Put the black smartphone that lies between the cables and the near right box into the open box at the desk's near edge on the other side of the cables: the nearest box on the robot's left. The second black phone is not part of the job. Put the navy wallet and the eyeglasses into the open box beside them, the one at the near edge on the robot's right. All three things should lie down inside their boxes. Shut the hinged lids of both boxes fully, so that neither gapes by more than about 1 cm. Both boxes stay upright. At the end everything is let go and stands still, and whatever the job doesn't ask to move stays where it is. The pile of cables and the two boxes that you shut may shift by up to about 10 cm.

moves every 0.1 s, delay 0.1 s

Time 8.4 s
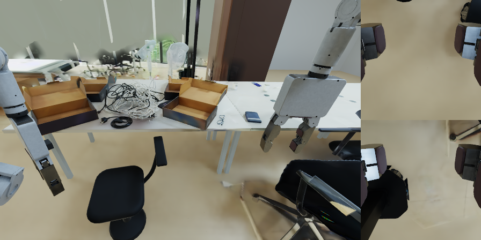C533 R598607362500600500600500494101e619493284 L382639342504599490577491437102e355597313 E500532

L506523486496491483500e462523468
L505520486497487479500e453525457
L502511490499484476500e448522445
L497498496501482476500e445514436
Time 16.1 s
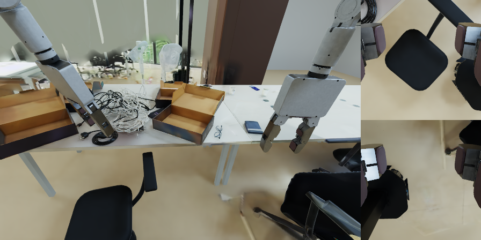C533 R601602363500600500600500494101e622488285 L423596383516596523580501441102e354520303 E500532

B519496497
B519496498
B519496498
B519496497
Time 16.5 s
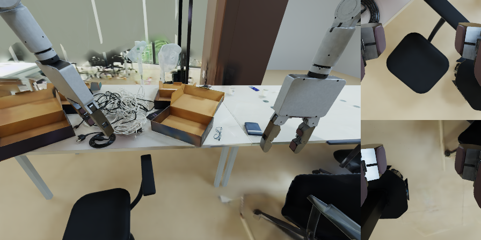C532 R601603364500600500600500495101e623489286 L422597381515596523581501442102e355521300 E500532

B519497497
B520497497
B520497497
B520496498
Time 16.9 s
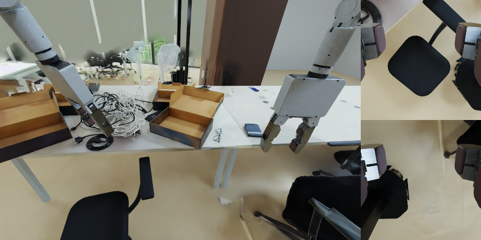C533 R600601364500600500600500494101e621487285 L421595382516596523581501441102e353519302 E500532

B519496498
B519496498
B519496497
B519496497
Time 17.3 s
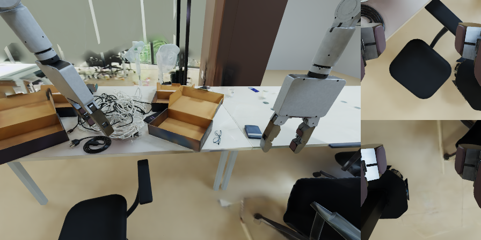C533 R600601367500600500600500495101e621487288 L421595384515596523581501442102e354520303 E500532

B520496498
B520496498
B520496498
B519496497
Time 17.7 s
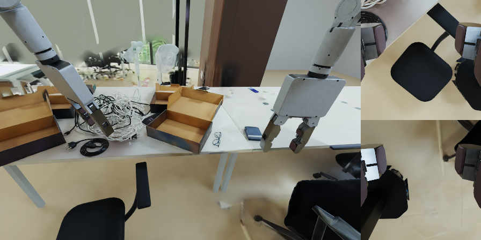C532 R602600366500600500600500496101e624486288 L423593381515596523582501443102e357518299 E500532

B519496497
B519497498
B519497498
B520497498
